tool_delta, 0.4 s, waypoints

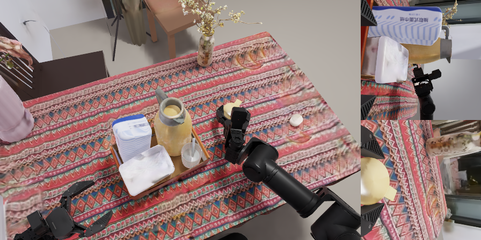R 218 891 493, 10 47 88, 99 0 -11, 78. L -230 787 129, 77 18 62, 63 -1 -78, 107. Camera 925, 0 90 44, 100 0 0

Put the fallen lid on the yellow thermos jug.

R603473382548500474487 L500500500500500500501
